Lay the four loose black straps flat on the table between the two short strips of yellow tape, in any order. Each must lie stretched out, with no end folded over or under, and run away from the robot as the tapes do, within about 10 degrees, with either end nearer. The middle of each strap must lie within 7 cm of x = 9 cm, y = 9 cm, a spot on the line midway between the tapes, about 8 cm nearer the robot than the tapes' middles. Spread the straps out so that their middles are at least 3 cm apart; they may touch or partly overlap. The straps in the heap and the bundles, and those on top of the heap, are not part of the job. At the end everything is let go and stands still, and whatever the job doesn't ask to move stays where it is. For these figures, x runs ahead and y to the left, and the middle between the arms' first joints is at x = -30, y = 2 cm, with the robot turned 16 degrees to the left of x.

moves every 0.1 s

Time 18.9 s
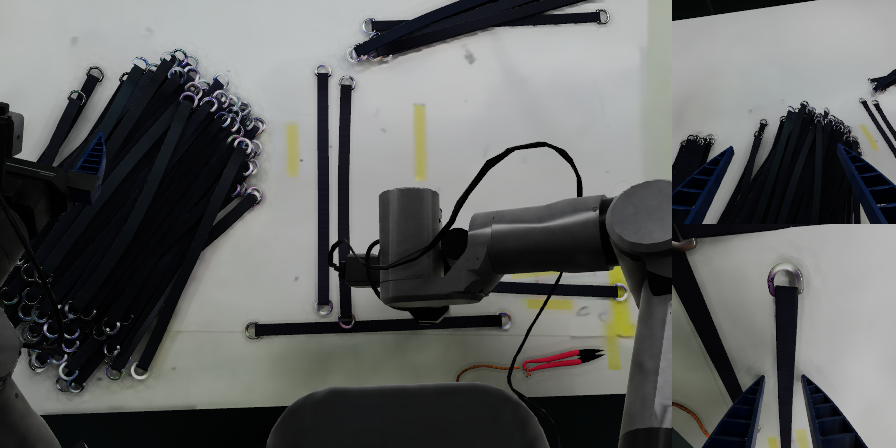C579 R534791284518598499505500600036e572684279 L418732322518559579598498479102e427725216

R501503502
R501503501
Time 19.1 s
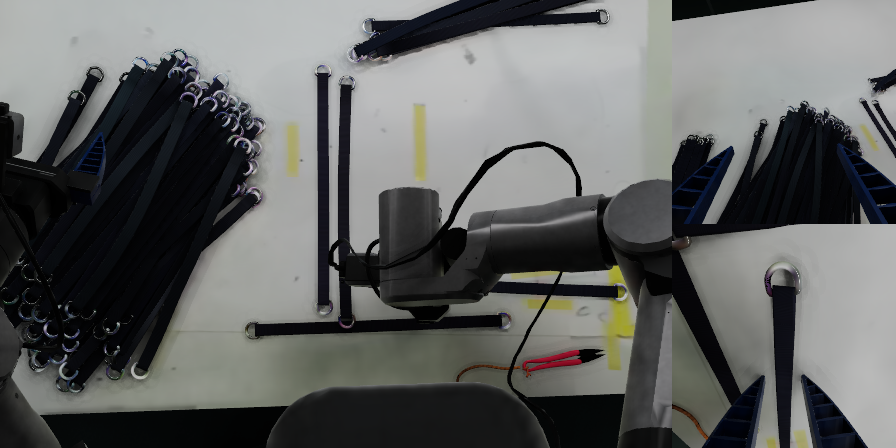C579 R534792284518598500505499600036e571684279 L418732322518559579598498479102e427725216

R500504500
R501504500
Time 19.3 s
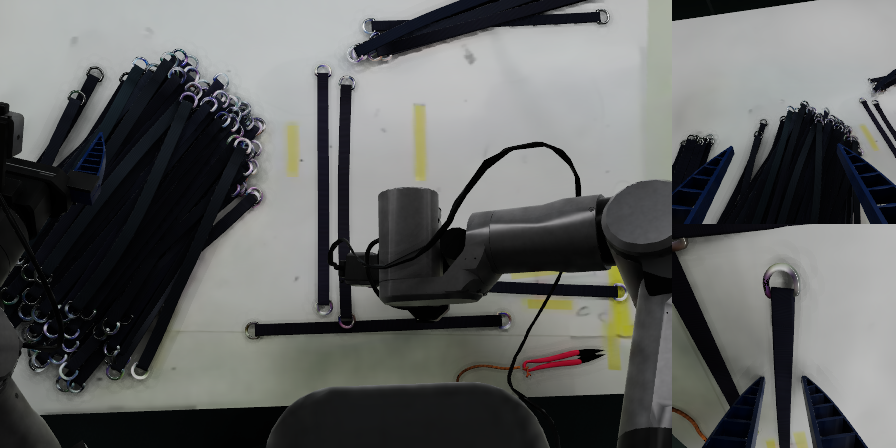C579 R534792285518598500505499600036e571684279 L418732322518559579598498479102e427725216

R501504499
R500500500
hold
R500499500
hold
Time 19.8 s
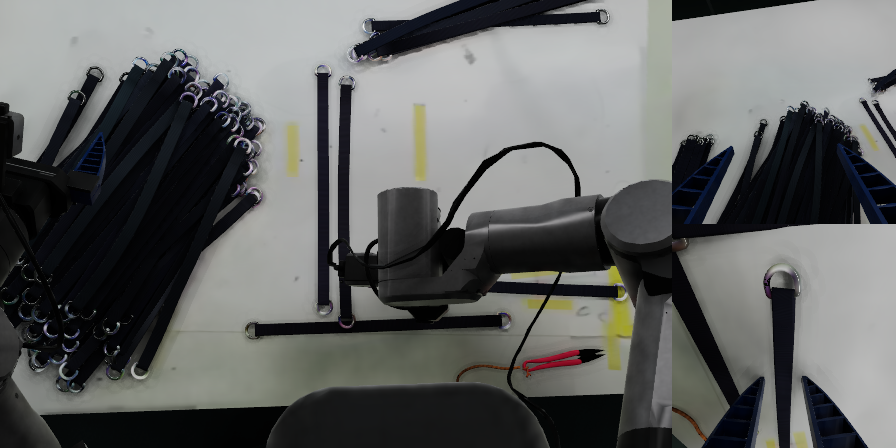C579 R533792284518598500505499600036e571684279 L418732322518559579598498479102e427725216

R500500500500500500464
R501500501500500500464
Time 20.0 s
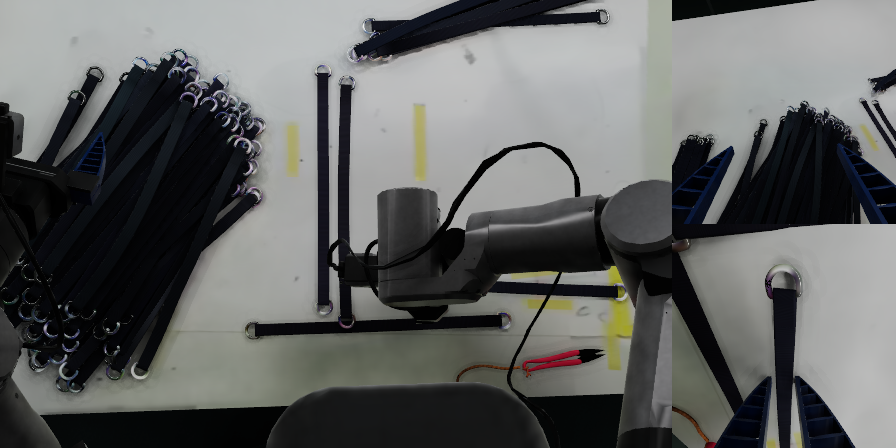C579 R533792284518598500505499600019e571684279 L418732322518559579598498479102e427725216

R501500501500500500478
R501500501500500500485
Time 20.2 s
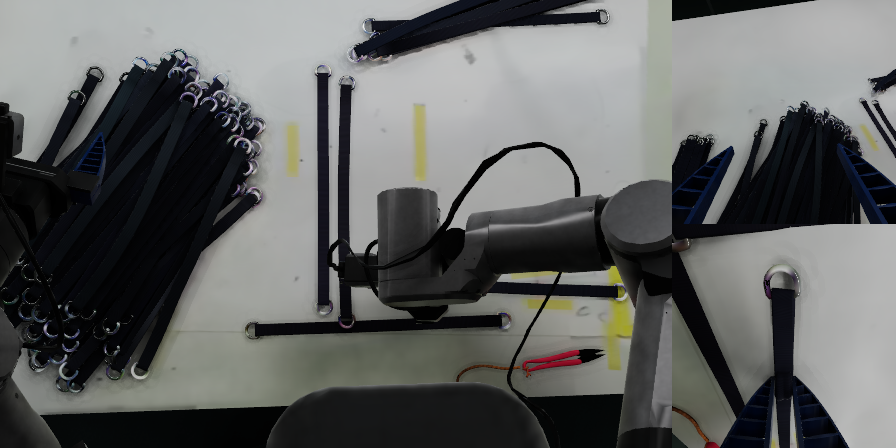C579 R533792284518598500505499600016e571684279 L418732322518559579598498479102e427725216

R501500501500500500485
R501500501500500500485
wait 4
R499495501500496500490
R498490501500492500490
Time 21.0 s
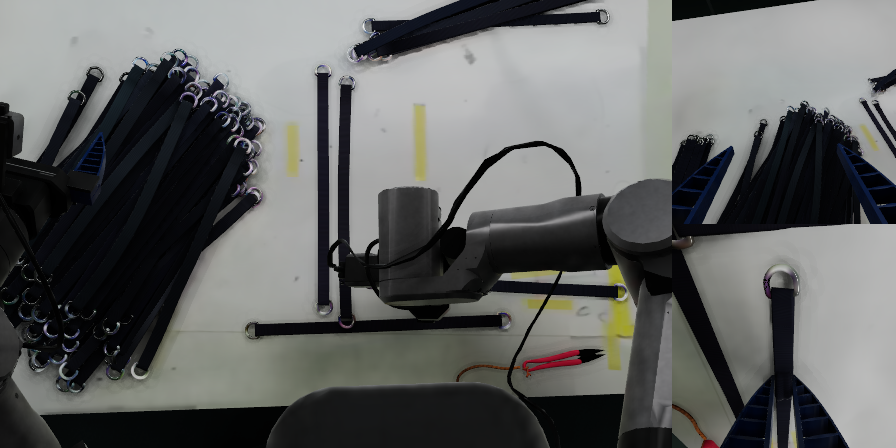C579 R533791285518598500501500600016e571683279 L418732322518559579598498479102e427725216

R497492504500484500490
R497497506500478499490
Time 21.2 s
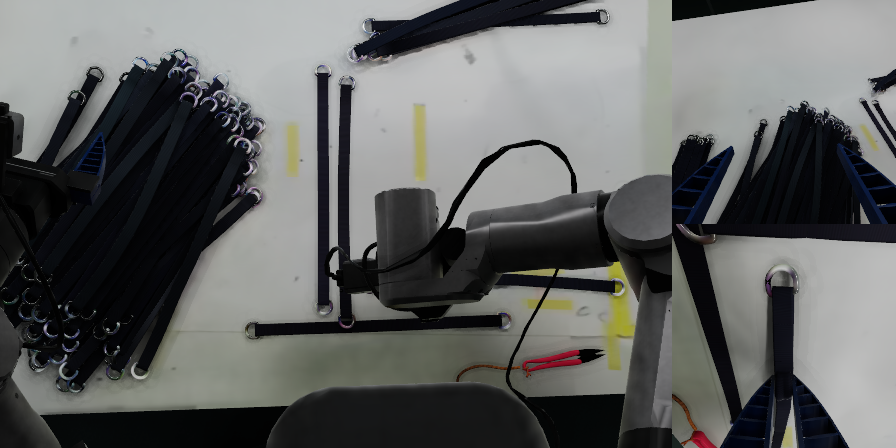C579 R533790286518598502488500599016e571682280 L418732322518559579598498479102e427725216

R495500508500472499490
R491500508500468500490
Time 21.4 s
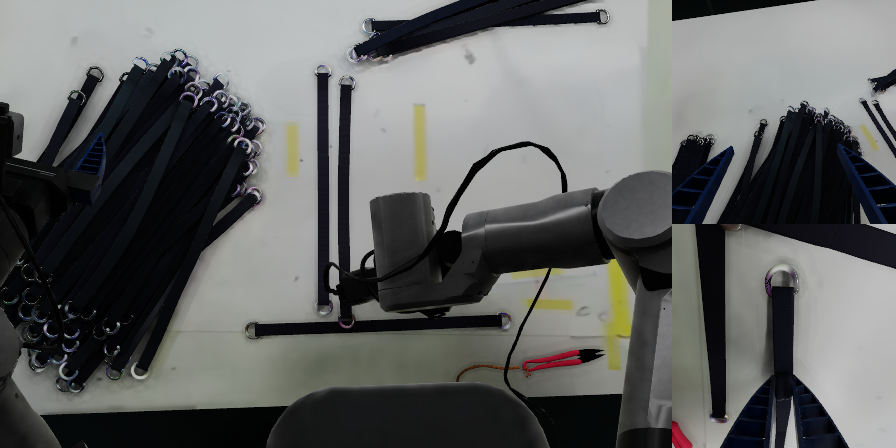C579 R532790288517598506467500595016e569680281 L418732322518559579598498479102e427725216

R489500510500467500490
R487500511500467500490
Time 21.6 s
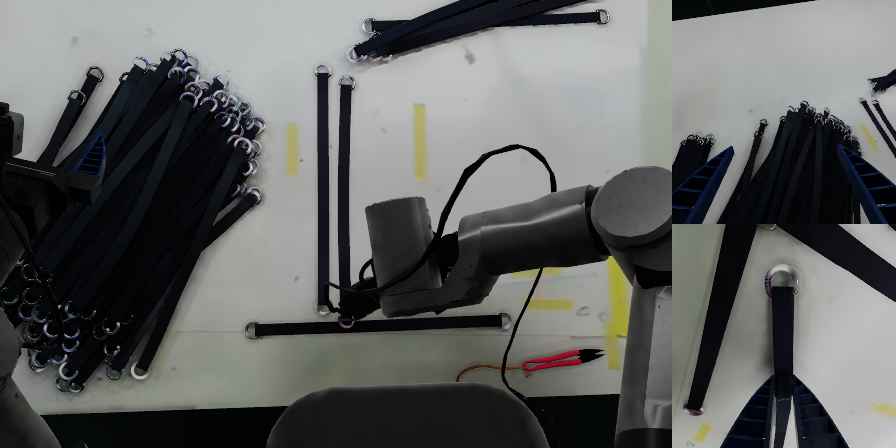C579 R529790290515598510446500584016e568679281 L418732322518559579598498479102e427725216

R483500512500468500490e496504499
R482500513500468499490e498507498
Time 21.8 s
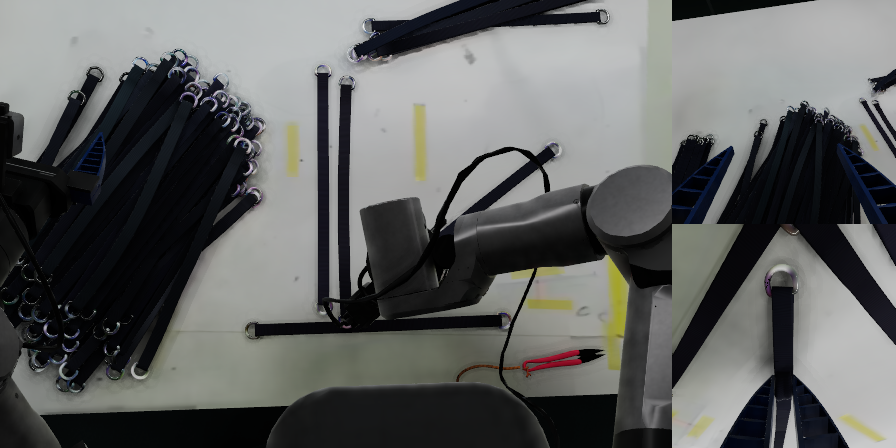C579 R526790293513598513427501568016e567679281 L418732322518559579598498479102e427725216

R479501510500469500490
R477501511500468500490
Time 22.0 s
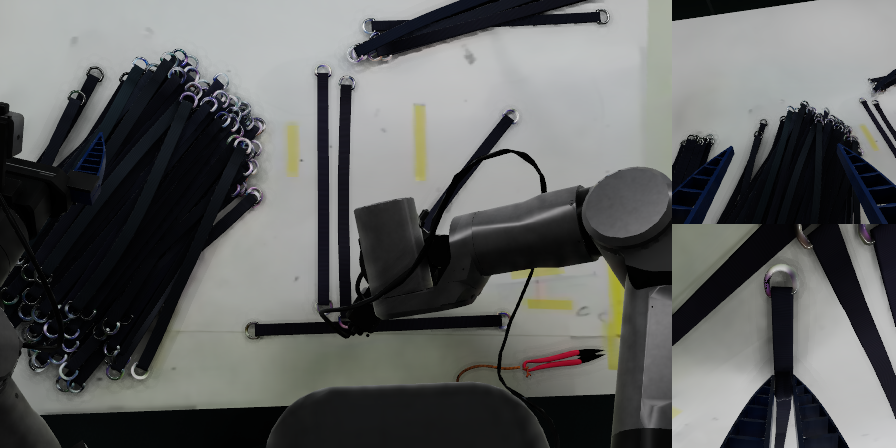C579 R522790295510598515413501550016e566680281 L418732322518559579598498479102e427725216

R478500510500469500490
R478499509500472500490e496505499
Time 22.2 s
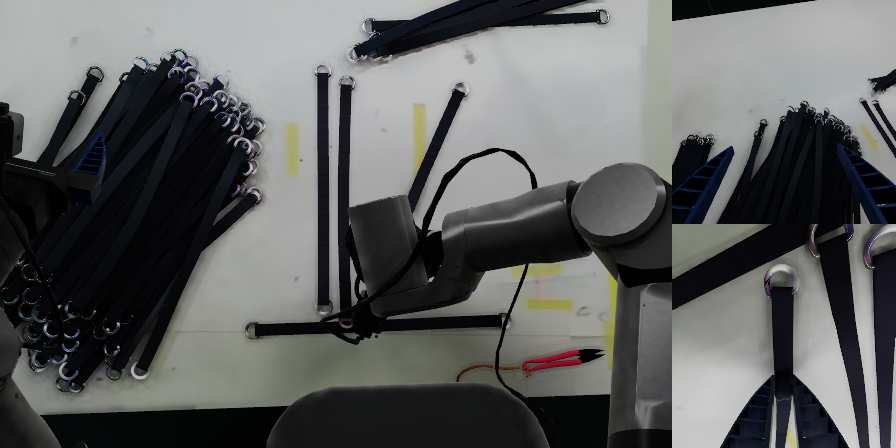C579 R518790298506598517404501529016e564679282 L418732322518559579598498479102e427725216

R481500505500476500490e499508497
R482501501500480500490
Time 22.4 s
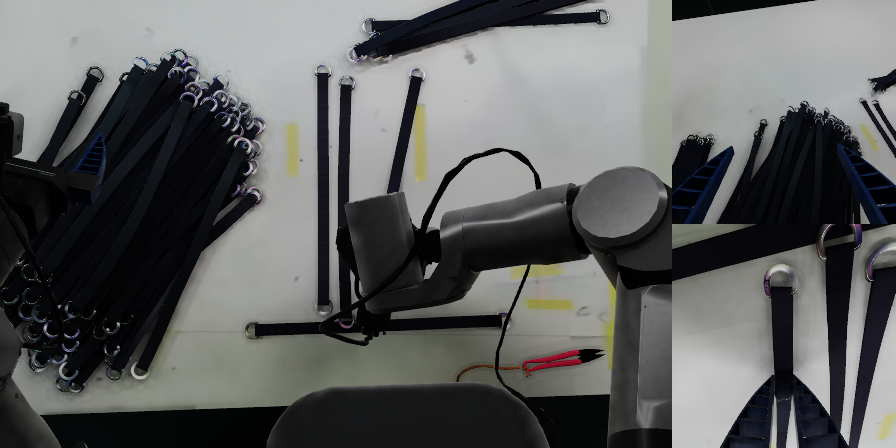C579 R514790299503598518401501513016e564680281 L418732322518559579598498479102e427725216

R485502499500483500490
R488502500500486500490
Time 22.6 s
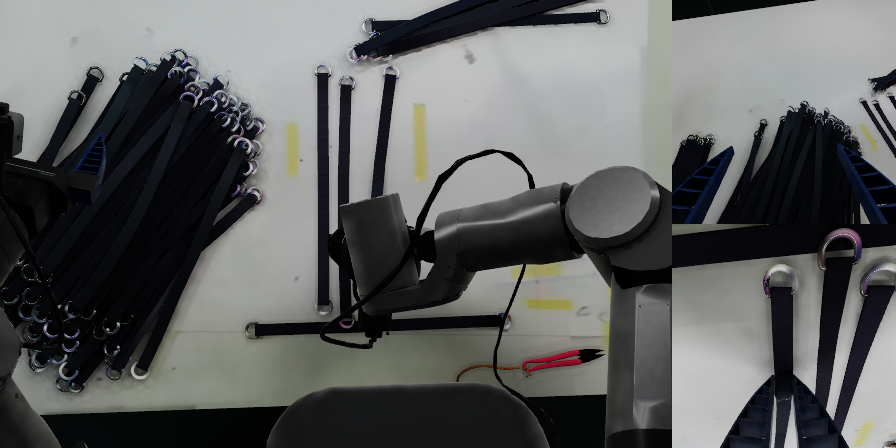C579 R511790299501598518400501501016e563680281 L418732322518559579598498479102e427725216

R493503500500491500490e501509496
R496504500500495500490e503511495
